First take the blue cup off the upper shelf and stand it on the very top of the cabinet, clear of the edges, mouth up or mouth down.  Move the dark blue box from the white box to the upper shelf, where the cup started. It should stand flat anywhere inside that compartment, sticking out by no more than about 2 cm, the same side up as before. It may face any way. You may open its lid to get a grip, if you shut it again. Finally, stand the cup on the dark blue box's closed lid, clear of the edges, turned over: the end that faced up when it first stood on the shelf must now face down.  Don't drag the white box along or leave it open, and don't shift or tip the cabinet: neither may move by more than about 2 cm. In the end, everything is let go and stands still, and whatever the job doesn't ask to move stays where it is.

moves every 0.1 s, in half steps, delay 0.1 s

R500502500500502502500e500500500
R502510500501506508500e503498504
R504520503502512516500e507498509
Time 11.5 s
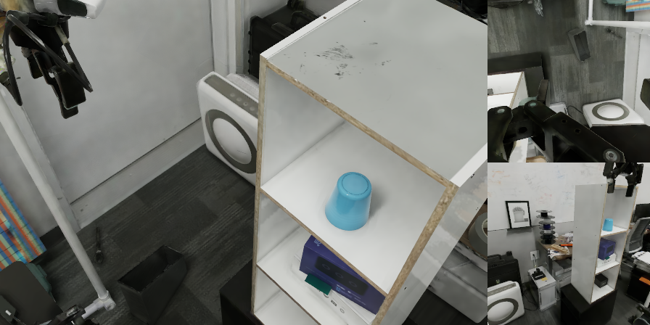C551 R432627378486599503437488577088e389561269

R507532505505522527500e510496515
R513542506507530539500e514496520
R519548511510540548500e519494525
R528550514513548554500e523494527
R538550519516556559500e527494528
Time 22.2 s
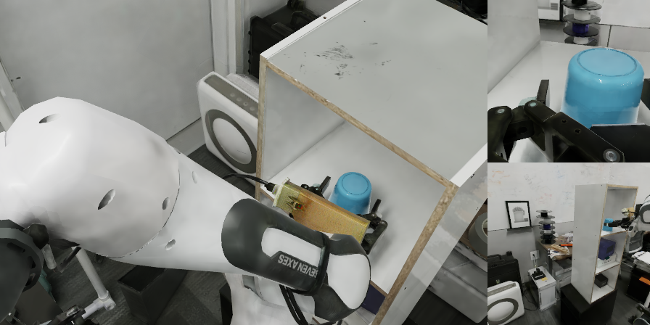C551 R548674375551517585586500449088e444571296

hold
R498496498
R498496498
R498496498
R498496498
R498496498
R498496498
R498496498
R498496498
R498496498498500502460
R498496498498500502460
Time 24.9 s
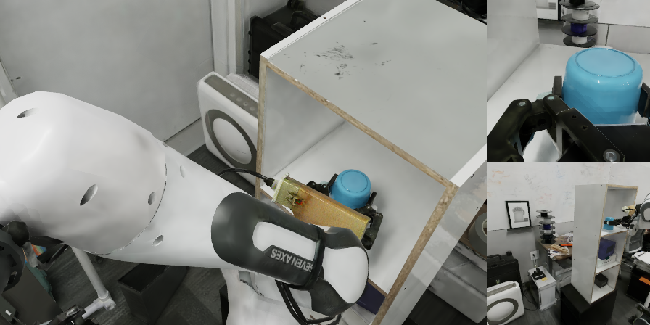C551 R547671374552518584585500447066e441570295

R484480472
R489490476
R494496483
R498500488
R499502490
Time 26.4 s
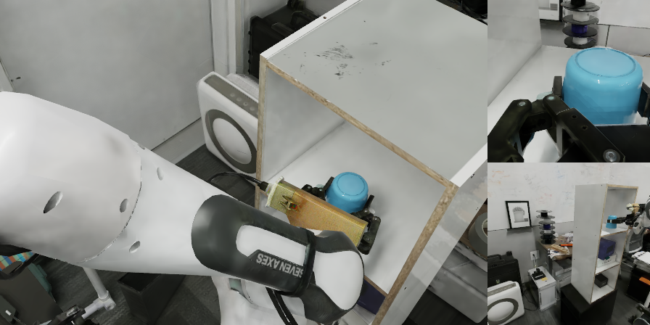C551 R545668370551518584586500448066e437567293

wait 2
R493500489
R486498480
R469492458
R454486437
R459484444
R452480437
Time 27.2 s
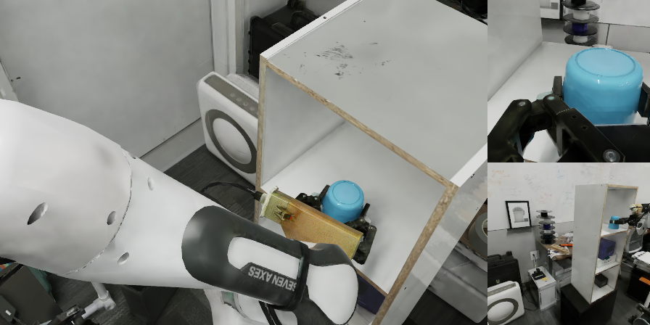C551 R542668364551518584586500448066e435566291

R444478434
R439476427
R436466423
R436456423
R444454434
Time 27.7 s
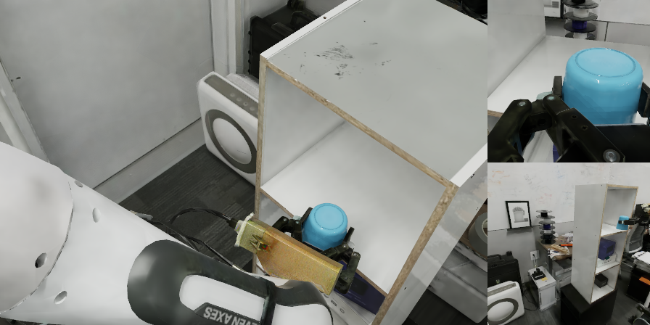C551 R533665352550519584586500449066e425562285

R451430445
R458408454
R468378470
R479360477
R484346486
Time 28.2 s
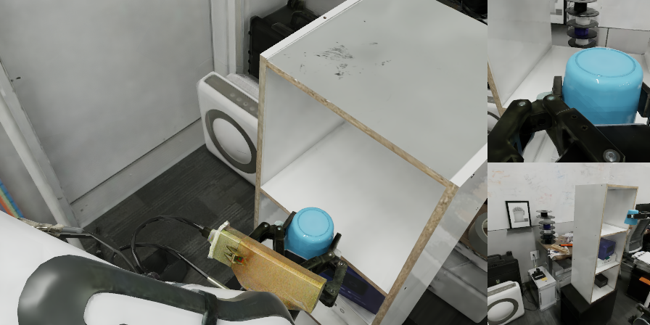C551 R526652344549517585586501450066e408559278

R487342490
R488344496
R492344499
R498346502
R500346502
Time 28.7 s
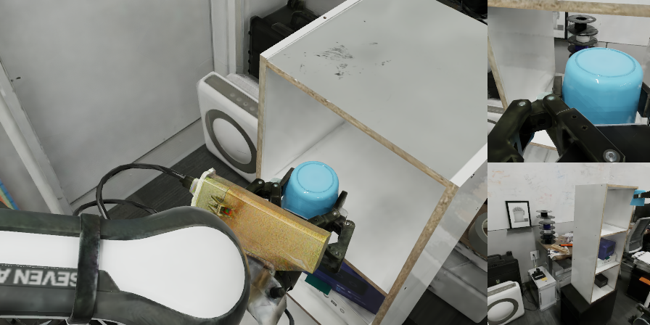C551 R524623342549517585587501450066e387561273

R505350507
R511354510
R527378528
R541400544
R558440562
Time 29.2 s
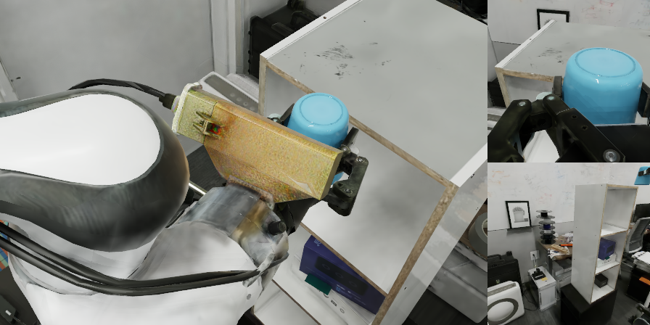C551 R523597343549517585586500450066e377564271

R573470576
R580490579
R590500584
R593502589
R593502589504504499490
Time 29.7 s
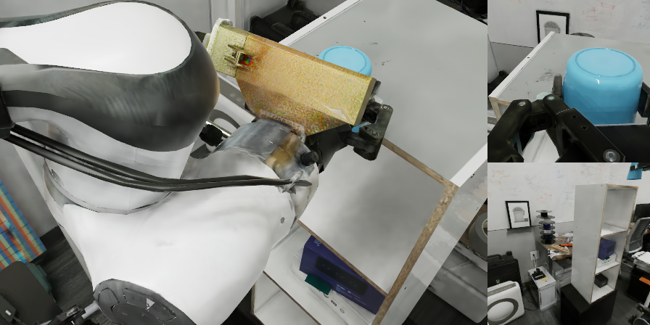C551 R530592354549519585587500450066e385561274

R587508586503504496490
R581510577503504496490
R572512566501506496490
R561508555501506494490
R551508545501506494490
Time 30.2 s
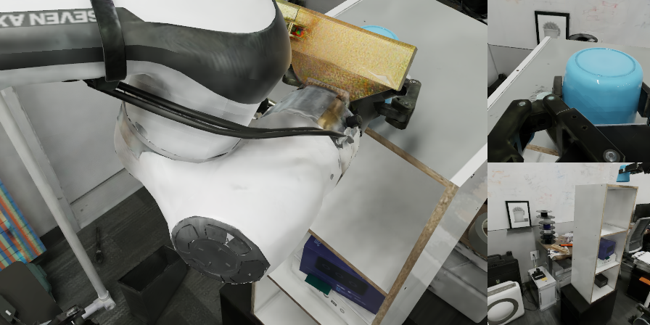C551 R539595366549519585587502450066e398559279

R543510538503504494490
R538512533503504494490
R534512531501504494490
R531510528501504494490
R529510526501504494490
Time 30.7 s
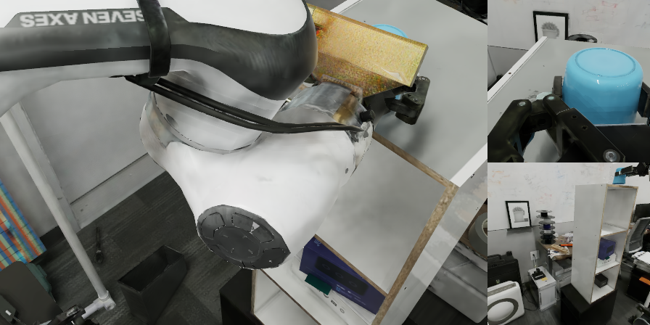C551 R543597370549519585587502450066e404559281

R527512524501506494490
R525510522501506494490
R523508521501506496490
R522506519501504496490
R522504517501504496490
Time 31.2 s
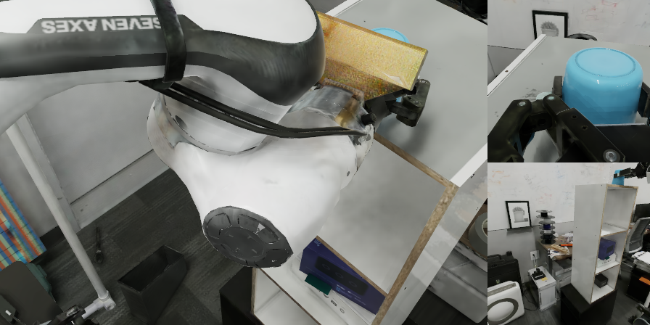C551 R544599371549519585587502450066e405559282

R520502517501504496490
R520502517501504496490
R520502517501504494490
R518502515
R515502512
R509502505
